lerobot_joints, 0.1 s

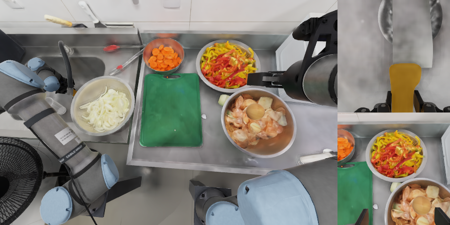R joints -72 -54 -111 -76 81 15, 381 -342 647, 50 -1 -86, 0 -100 1, 87. L joints -47 -150 -80 -40 90 -193, 619 670 26, 0 0 -100, -82 57 0, 33. Camera 152 -118 1020, 32 7 -94, 8 -100 -5
{"right_j1.pos": -72.3, "right_j2.pos": -53.9, "right_j3.pos": -111.1, "right_j4.pos": -76.3, "right_j5.pos": 81.0, "right_j6.pos": 15.2, "right_grip.pos": 99, "left_j1.pos": -47.3, "left_j2.pos": -150.1, "left_j3.pos": -79.9, "left_j4.pos": -39.7, "left_j5.pos": 90.0, "left_j6.pos": -192.9, "left_grip.pos": 38}

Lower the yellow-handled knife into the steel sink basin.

{"right_j1.pos": -72.3, "right_j2.pos": -53.9, "right_j3.pos": -111.1, "right_j4.pos": -76.3, "right_j5.pos": 81.0, "right_j6.pos": 15.2, "right_grip.pos": 100, "left_j1.pos": -47.4, "left_j2.pos": -150.0, "left_j3.pos": -79.9, "left_j4.pos": -39.9, "left_j5.pos": 90.0, "left_j6.pos": -192.8, "left_grip.pos": 0}
